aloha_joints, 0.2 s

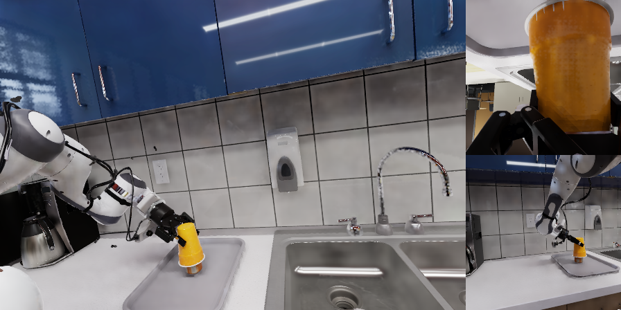R joints 44 49 -34 -84 -23 96 125, 607 17 129, -22 -81 -55, 97 -26 -1, 67. Camera -58 -344 469, 96 25 -11, 24 -96 -14
[0.774, 0.861, -0.586, -1.474, -0.396, 1.673, 2.181, 0.76]

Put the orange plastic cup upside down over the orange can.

[0.736, 0.928, -0.561, -1.433, -0.362, 1.711, 2.198, 0.30]
